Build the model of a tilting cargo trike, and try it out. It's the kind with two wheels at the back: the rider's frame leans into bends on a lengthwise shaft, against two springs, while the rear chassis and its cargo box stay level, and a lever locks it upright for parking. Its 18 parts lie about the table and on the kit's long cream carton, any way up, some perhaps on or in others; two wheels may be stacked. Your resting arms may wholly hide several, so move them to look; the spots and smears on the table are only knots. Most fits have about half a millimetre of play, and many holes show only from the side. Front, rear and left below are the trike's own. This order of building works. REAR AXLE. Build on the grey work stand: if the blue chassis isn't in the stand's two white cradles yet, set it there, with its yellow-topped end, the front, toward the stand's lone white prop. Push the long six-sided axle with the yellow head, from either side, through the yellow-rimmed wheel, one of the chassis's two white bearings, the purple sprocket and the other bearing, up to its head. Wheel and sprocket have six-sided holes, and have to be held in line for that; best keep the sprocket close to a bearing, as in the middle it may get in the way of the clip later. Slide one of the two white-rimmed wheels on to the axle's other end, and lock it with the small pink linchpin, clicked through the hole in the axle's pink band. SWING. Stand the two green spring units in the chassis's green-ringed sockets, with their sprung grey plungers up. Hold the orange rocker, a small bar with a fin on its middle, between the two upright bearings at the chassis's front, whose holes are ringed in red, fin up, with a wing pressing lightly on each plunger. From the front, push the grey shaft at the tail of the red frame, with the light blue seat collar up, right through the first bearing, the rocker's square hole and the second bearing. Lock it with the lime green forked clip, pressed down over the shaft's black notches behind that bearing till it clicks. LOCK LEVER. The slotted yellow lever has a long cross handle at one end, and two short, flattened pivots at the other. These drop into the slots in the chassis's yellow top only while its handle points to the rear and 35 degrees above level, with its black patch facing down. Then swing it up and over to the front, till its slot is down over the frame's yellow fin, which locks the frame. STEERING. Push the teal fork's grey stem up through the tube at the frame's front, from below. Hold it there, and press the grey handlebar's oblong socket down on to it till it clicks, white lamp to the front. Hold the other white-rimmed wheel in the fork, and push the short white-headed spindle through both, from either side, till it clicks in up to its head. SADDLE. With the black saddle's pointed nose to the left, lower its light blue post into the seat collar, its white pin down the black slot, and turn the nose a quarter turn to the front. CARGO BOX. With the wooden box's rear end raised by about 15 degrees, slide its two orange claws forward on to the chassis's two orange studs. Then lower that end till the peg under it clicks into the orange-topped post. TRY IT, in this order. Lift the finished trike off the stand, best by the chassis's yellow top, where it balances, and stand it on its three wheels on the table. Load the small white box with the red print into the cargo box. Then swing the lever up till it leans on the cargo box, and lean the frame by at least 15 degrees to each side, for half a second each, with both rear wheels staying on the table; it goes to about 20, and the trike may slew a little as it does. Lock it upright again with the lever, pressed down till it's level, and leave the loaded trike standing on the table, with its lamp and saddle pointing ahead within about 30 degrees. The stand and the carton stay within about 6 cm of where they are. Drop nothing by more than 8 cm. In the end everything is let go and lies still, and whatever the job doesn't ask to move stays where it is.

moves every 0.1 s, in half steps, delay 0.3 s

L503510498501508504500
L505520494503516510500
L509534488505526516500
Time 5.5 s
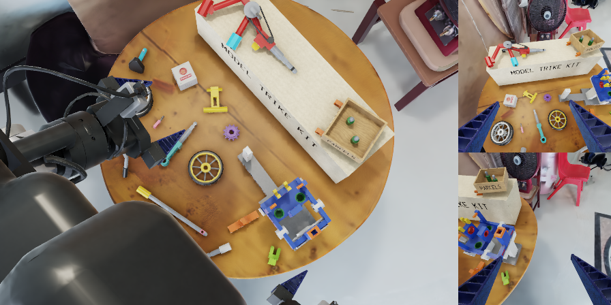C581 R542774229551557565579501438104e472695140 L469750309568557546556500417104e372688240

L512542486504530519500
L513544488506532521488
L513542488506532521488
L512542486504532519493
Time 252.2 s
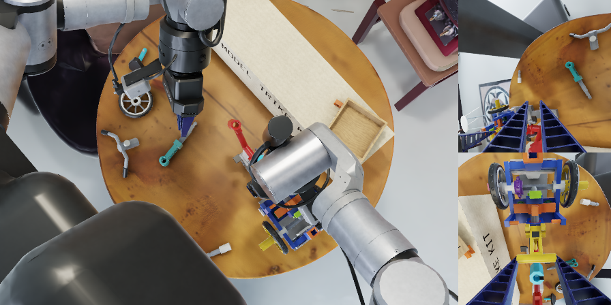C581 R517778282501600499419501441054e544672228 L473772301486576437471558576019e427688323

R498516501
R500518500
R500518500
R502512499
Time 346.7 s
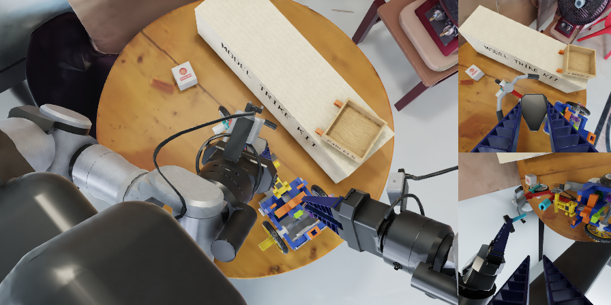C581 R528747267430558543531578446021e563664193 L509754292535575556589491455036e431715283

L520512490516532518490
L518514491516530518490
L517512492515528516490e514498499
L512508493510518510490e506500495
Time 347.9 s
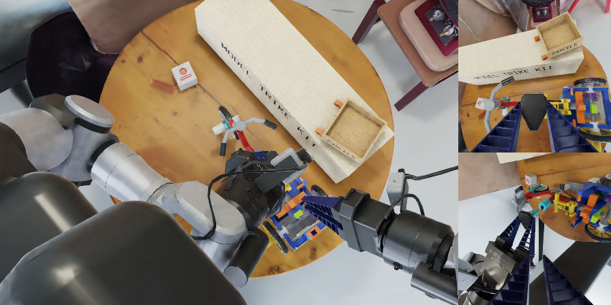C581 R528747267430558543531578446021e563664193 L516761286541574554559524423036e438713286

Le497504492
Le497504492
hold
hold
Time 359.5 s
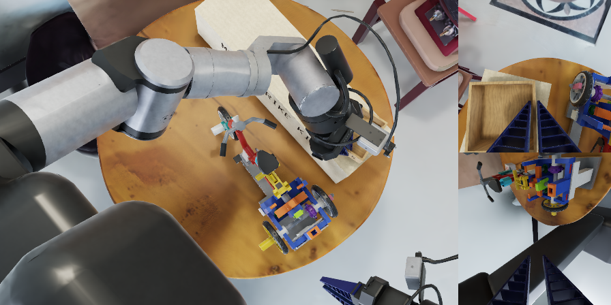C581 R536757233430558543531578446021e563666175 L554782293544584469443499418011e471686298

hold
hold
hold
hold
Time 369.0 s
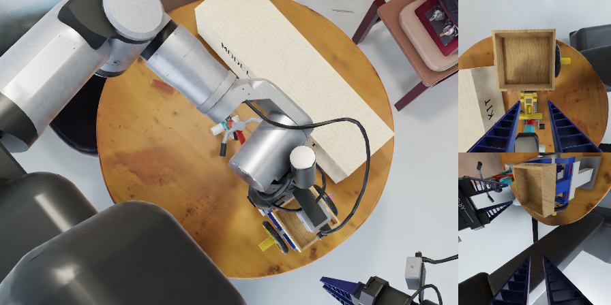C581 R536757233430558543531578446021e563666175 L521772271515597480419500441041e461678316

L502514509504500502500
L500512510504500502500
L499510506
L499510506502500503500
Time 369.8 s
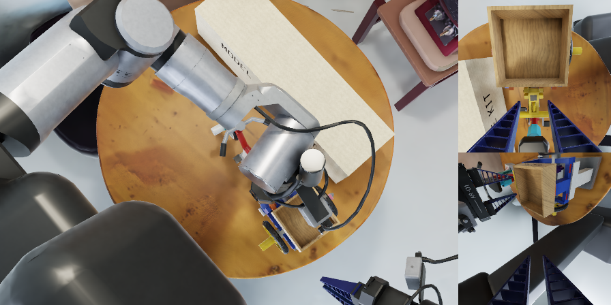C581 R536757233430558543531578446021e563666175 L521778276510598486419500441041e464679312

hold
hold
L502512499
L503522498
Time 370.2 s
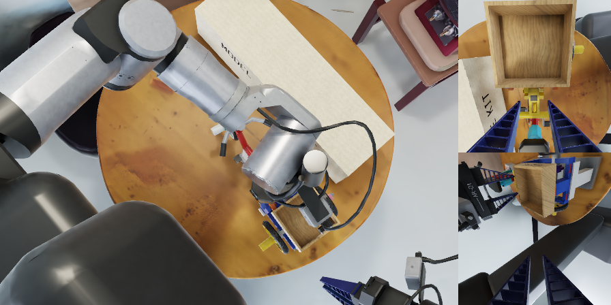C581 R536757233430558543531578446021e563666175 L521779276510599486419500441041e464680311

L502524496
L502520499
L502516499
L500514497
L500514497
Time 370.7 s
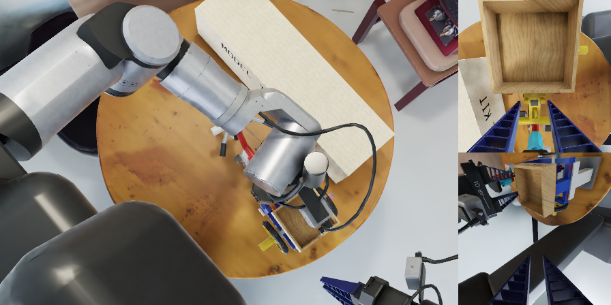C581 R536757233430558543531578446021e563666175 L521782276509599487419500441041e465682310

L500514497
L502512499
L502510499
L499506498500500500460
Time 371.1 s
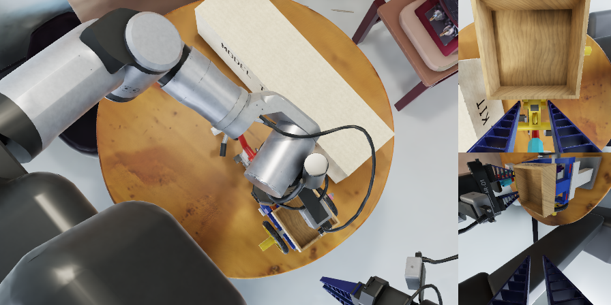C581 R536757233430558543531578446021e563666175 L521785275509599487419500441041e465683308

L499502498500500500460
L502502499502500499466
L502502499502500499466
L502500499499500498466
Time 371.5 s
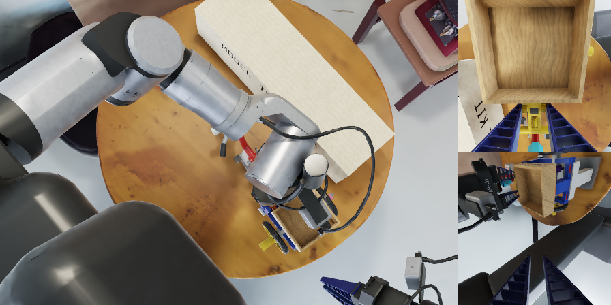C581 R536757233430558543531578446021e563666175 L521786275509599487419500441035e465684307

hold
hold
hold
hold
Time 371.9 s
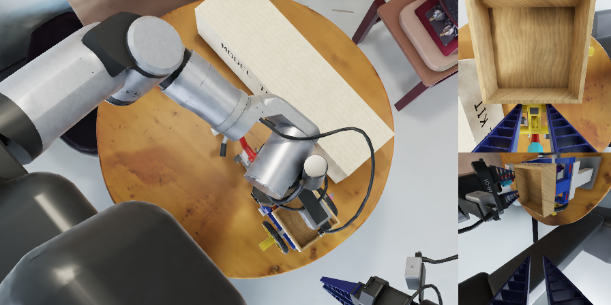C581 R536757233430558543531578446021e563666175 L521786275510599487420500441035e465684308

L502482499
L502462499
L490440493
L478430487500498500490
L460442477500498500490
L451456472500496497490
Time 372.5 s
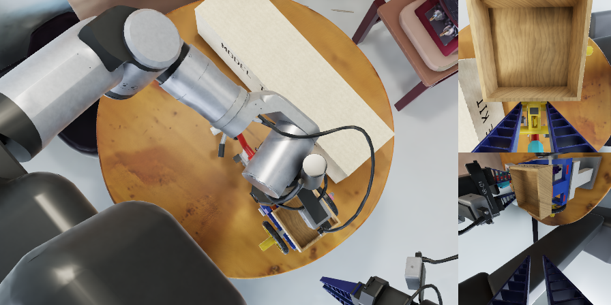C581 R536757233430558543531578446021e563666175 L520781275509599487420500440035e464681311

L462474479
L458482477497500500490
L446480475499496498490
L453486478
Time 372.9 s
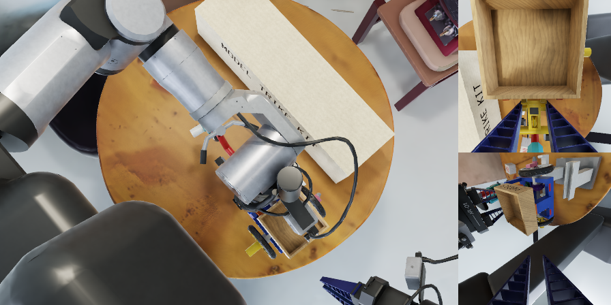C581 R536757233430558543531578446021e563666175 L511772271510599488422500438035e460677317

L455488477498498501490
L446488478500494500490
L453492481
L452500483500496500490
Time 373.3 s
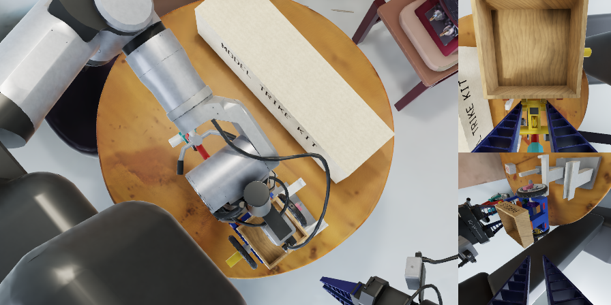C581 R536757233430558543531578446021e563666175 L502769267511599488424500435035e456677320

L444508489502490499490
L448510487
L461524494497496500490
L463540508500492497490
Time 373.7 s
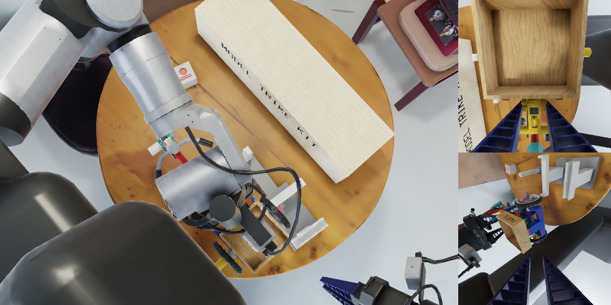C581 R536757233430558543531578446021e563666175 L491770264511599489428501431035e451679321

L461534504500494503490
L474538505498494501490
L485552516499492498490
L479544518501494502490
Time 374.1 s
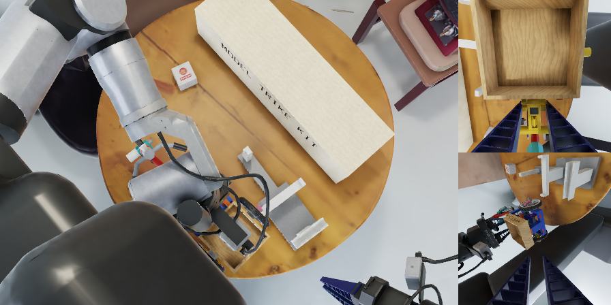C581 R536757233430558543531578446021e563666175 L482776264511599489431500428035e444683322

L484540515501494502490
L491544512
L485546514501494502490
L492524506
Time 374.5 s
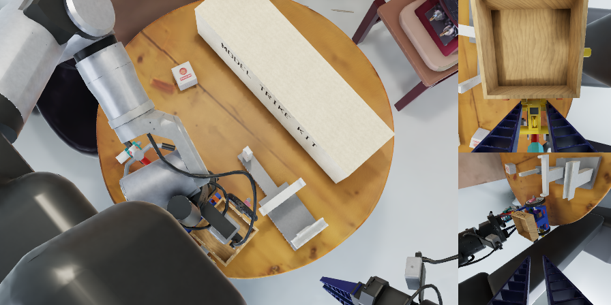C581 R536757233430558543531578446021e563666175 L480785267513599489434501425035e440687321

L498518501
L503522500
L498524501
L500518500
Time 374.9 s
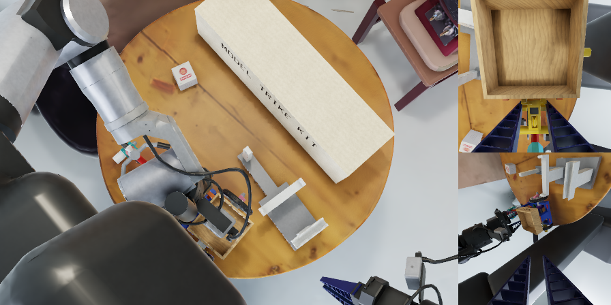C581 R536757233430558543531578446021e563666175 L478792269512599490436500423035e437690320

L502514499
L502510499
L502510499
L502510499
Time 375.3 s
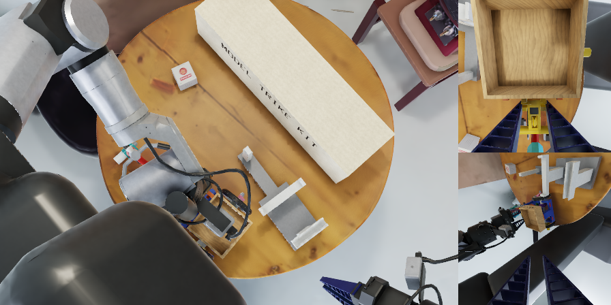C581 R536757233430558543531578446021e563666175 L477797270512599490436500423035e437691318

L502510499
L502508499499498498490
L502504499
hold
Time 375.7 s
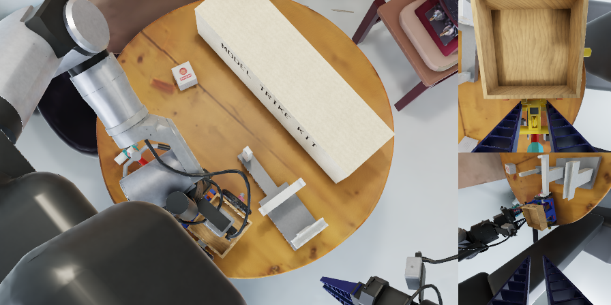C581 R536757233430558543531578446021e563666175 L477799270512599490436500423035e437692318

L504498502
L504498502
L504498502
L504498499
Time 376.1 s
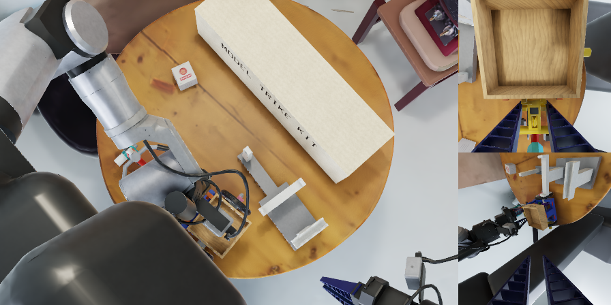C581 R536757233430558543531578446021e563666175 L477800270513599490437500423035e436693317

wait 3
L500508500
L500514500
L499516498
L498510497
L498510497
L498512497
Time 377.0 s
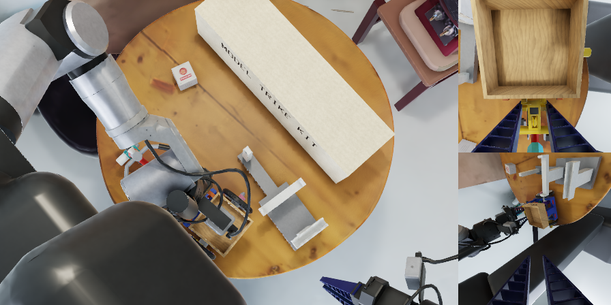C581 R536757233430558543531578446021e563666175 L477801270513599490437501423035e437693317

L496508495
L498508497
L498512497
L496510498
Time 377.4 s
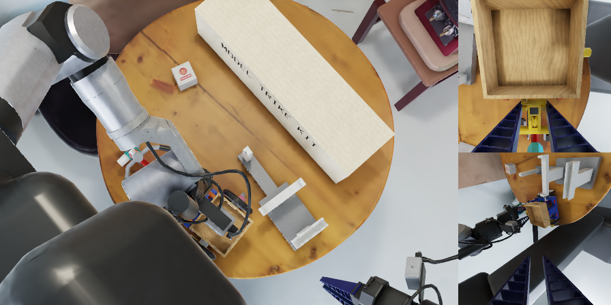C581 R536757233430558543531578446021e563666175 L477803270513599490437501423035e437694316

L496506498
L494504499
L493502498e492506496
L493502498
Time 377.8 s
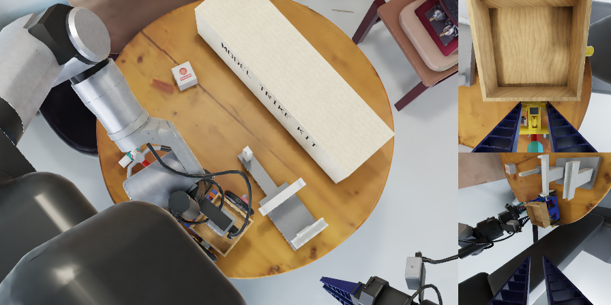C581 R536757233430558543531578446021e563666175 L478804270513599490437501423035e437695315

L493502498
L494502499
L494502499
hold
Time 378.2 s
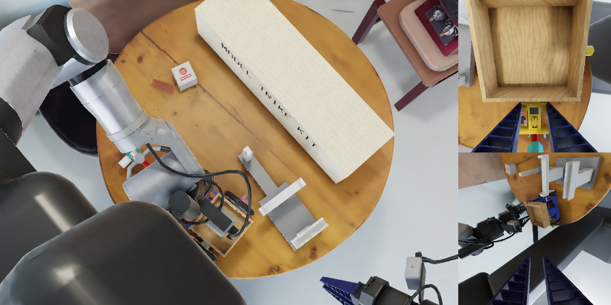C581 R536757233430558543531578446021e563666175 L478804270513599490437501423035e436695315

hold
L498500501500500500514
L498500501500500500508
L500500500500500500506
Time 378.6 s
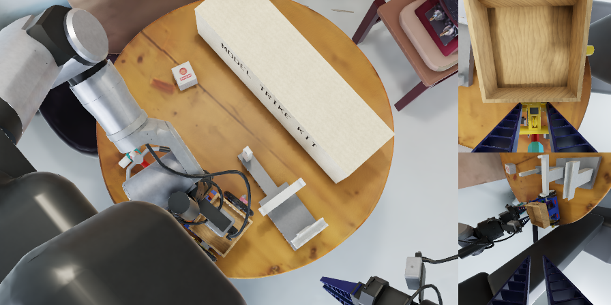C581 R536757233430558543531578446021e563666175 L477804269513599490437501423035e436695315

hold
hold
hold
hold
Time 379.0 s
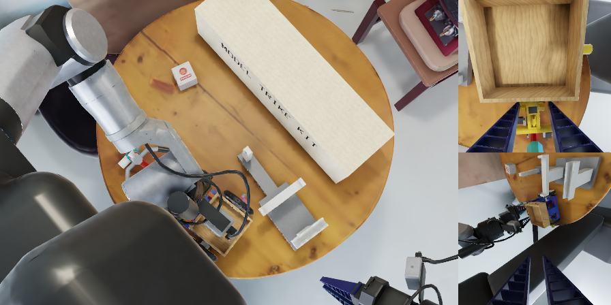C581 R536757233430558543531578446021e563666175 L477804269513599490437500423043e436695315

L501488502
L500476503
L498462504
L497454502
L498442504
L498434504
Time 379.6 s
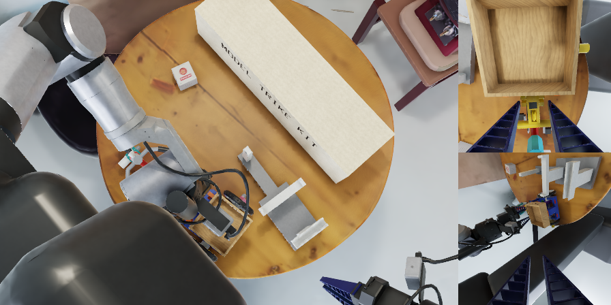C581 R536757233430558543531578446021e563666175 L476800270513599490436500423042e435693317

L501460502
L502488499
hold
hold
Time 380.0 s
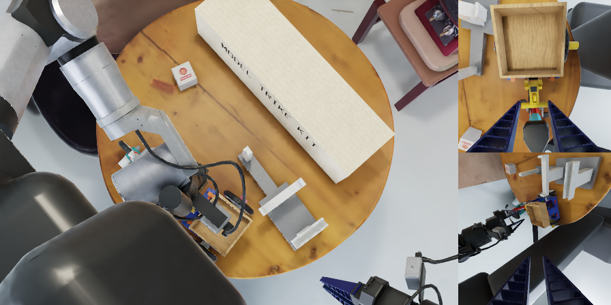C581 R536757233430558543531578446021e563666175 L476790271513599490436500423042e434689321

L507502512500490500500
L511504524500480497500
L519506541500470497500
L521510547499464496500
L525510554501462494513
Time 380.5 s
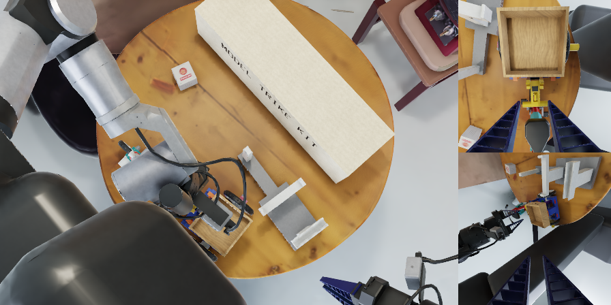C581 R536757233430558543531578446021e563666175 L477790272514599490440501420042e433688322

L519510556501462494513
L517512562501460494507
L511516567499460496500
L502516569499464496500
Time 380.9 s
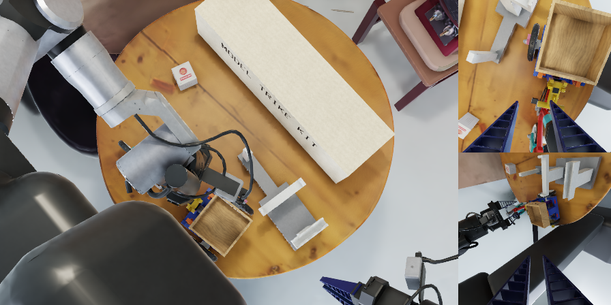C581 R536757233430558543531578446021e563666175 L482791283520598495465502406054e428688322

L493518573500468497500
L491514557502476499500
L488514557500478497500
L484518562499478496500
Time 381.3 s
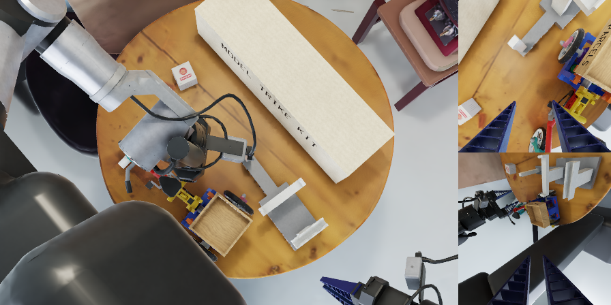C581 R536757233430558543531578446021e563666175 L482795296524597500491502400055e423687323

L475520574502476499500
L485512544502484499500
L484512545502486499500
L481516557500482497500
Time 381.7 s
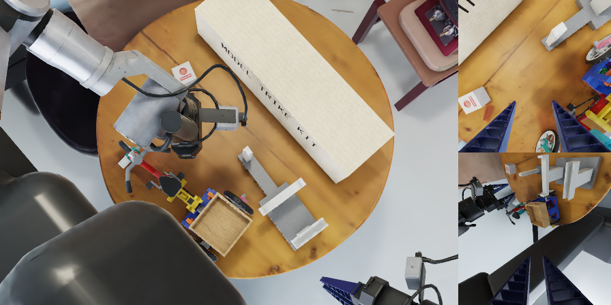C581 R536757233430558543531578446021e563666175 L479798308525597504507503400055e418686324

L472520576502478499500
L482514546499484498500
L483512548500486497500
L481516557500482497500
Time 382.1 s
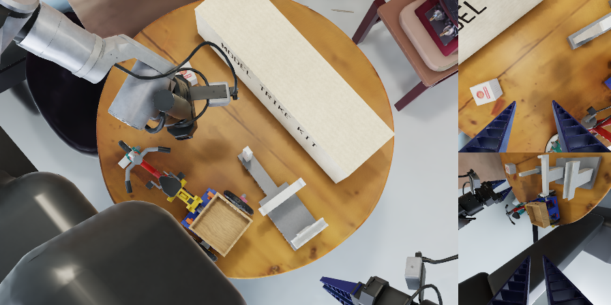C581 R536757233430558543531578446021e563666175 L476801319526596507519503402055e415685324

L473518570502480499500
L482514549502486499500
L487514540500488500500
L491516532499488498500
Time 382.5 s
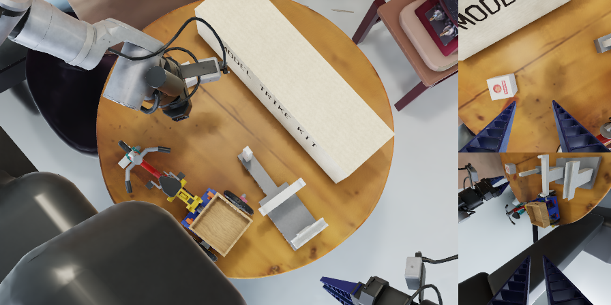C581 R536757233430558543531578446021e563666175 L472804329527596510530502405055e414685324

L493516530502492499500
L493514520500494500500
L493512518500494500500
L498510517
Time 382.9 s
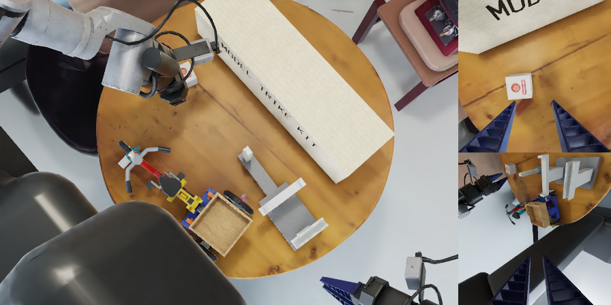C581 R536757233430558543531578446021e563666175 L470806336527596512536502407055e414685324

L498508511500496500500
L498506511
L500506510500496500500
L500506510
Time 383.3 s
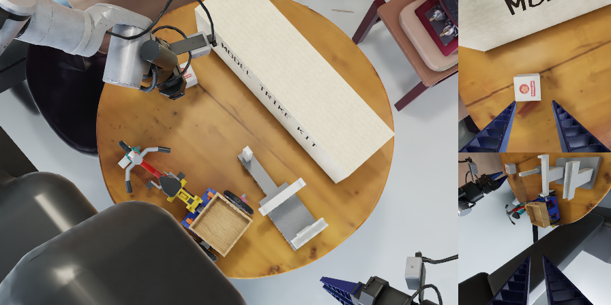C581 R536757233430558543531578446021e563666175 L469809340526596513540502408055e415686323

L499506508500498497500
L499502506
L496502501
hold
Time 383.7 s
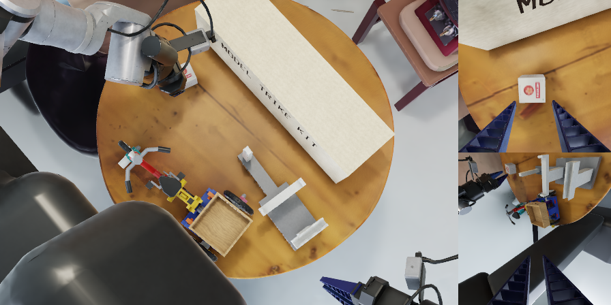C581 R536757233430558543531578446021e563666175 L469809342527595514542502409055e416687323

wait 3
L505516504498498501500
L509528506497498502500
L510530507
L506524511500500503500
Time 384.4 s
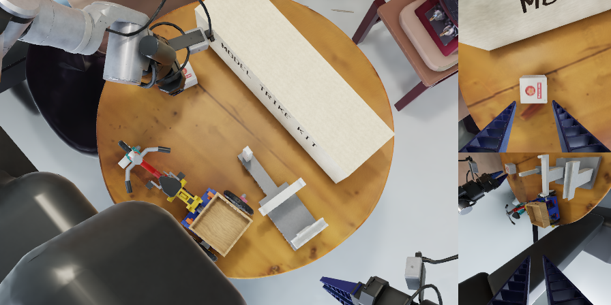C581 R536757233430558543531578446021e563666175 L468810342527595514542501409055e416687323

L504520505
L504512505
L502510503
L504510502
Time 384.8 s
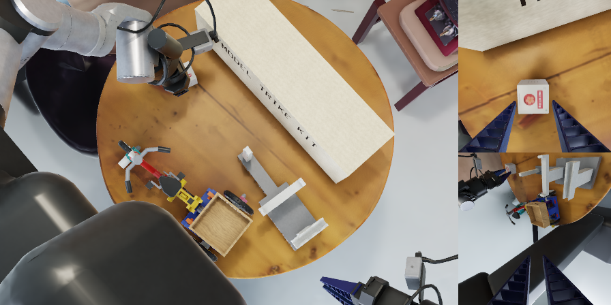C581 R536757233430558543531578446021e563666175 L470816343525596512543500410055e423691320

L506512501
L503512500
L501510502
L501508502
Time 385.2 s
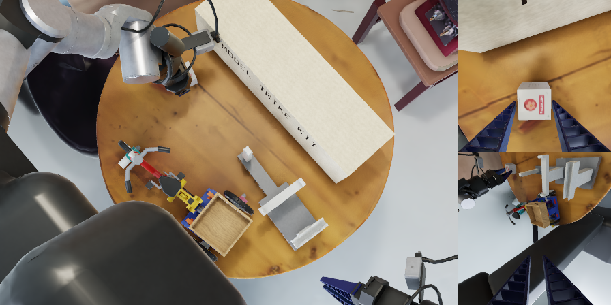C581 R536757233430558543531578446021e563666175 L471818343525596512543500410055e425693319

L502506499500500500494
L502502499500500500494
L500502497500500500488
L500502497498500501488
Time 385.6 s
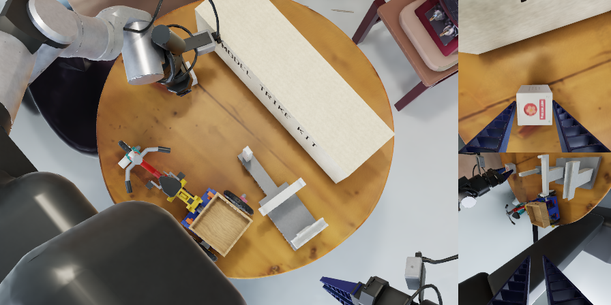C581 R536757233430558543531578446021e563666175 L471819344525596512543501410054e426694318

L500502497498500501488
L499502498501500502488
L500500500500500500488
L499500498500502500494
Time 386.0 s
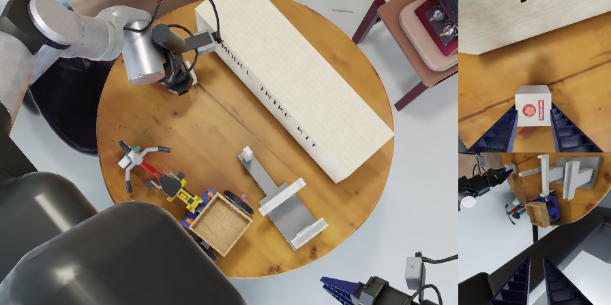C581 R536757233430558543531578446021e563666175 L471820343525596512543500410042e427695317

L500500500500500500494
L500500500500500500494
L498500501500500500504
hold
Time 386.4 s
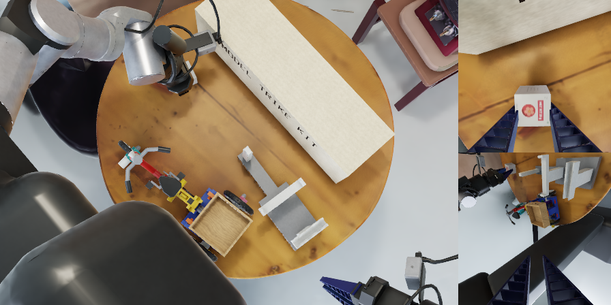C581 R536757233430558543531578446021e563666175 L471820343525596512543501410041e427695317

hold
L501476494
L503452490500504500500
L517436460499518498500
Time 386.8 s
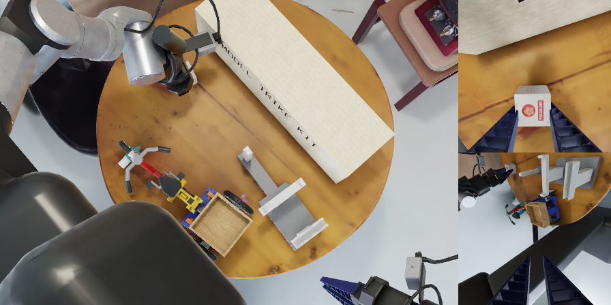C581 R536757233430558543531578446021e563666175 L471820343525596512543501409041e425693319

L527432427499526498500
L533436408498532497500
L535440406498534497500
L530442407499532498500
